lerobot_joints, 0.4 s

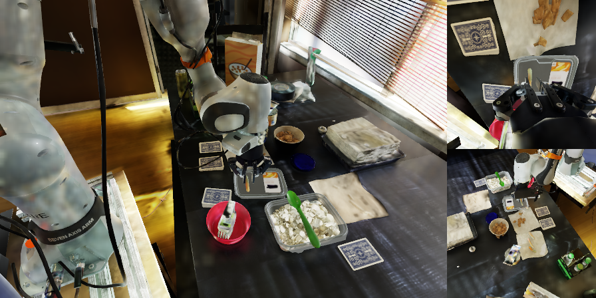R joints 15 23 -16 -142 18 163 106, 463 -40 28, 1 0 -100, 84 -53 1, 25. Camera 143 -413 572, 40 65 -65, 84 -54 -2
{"j1.pos": 15.0, "j2.pos": 23.0, "j3.pos": -16.4, "j4.pos": -142.4, "j5.pos": 18.1, "j6.pos": 163.4, "j7.pos": 105.5, "grip.pos": 28}

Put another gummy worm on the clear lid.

{"j1.pos": 25.0, "j2.pos": 24.1, "j3.pos": -17.4, "j4.pos": -132.2, "j5.pos": 14.0, "j6.pos": 153.7, "j7.pos": 114.5, "grip.pos": 46}
